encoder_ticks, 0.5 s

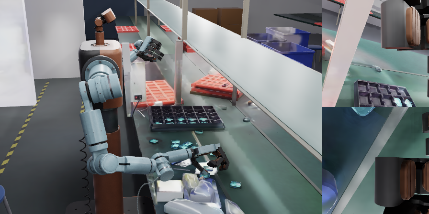R joints 102 -67 58 71 -135 -19 -52, 475 -376 26, 20 -41 -89, -97 7 -25, 57, tips -72 -69 111, -85 -134 118, -64 -152 116, -14 -81 62, 5 -92 53. L joints -86 -27 -134 76 -157 -109 -64, 344 493 348, 78 0 -63, 34 -84 42, 59, tips -74 72 109, -83 142 115, -60 153 113, -12 83 61, 8 92 53. Camera 40 -1768 853, 13 93 -34, 99 -14 0
3205,1285,2704,2859,515,1829,1453,57,-72,-69,111,-85,-134,118,-64,-152,116,-14,-81,62,5,-92,53,1066,1737,520,2917,258,811,1317,59,-74,72,109,-83,142,115,-60,153,113,-12,83,61,8,92,53

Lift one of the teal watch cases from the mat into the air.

3237,1280,2692,2830,511,1835,1460,60,-72,-69,111,-85,-134,118,-64,-151,116,-14,-81,62,5,-92,53,1066,1737,520,2917,258,811,1317,60,-74,73,109,-83,141,115,-60,152,113,-12,83,61,8,92,53
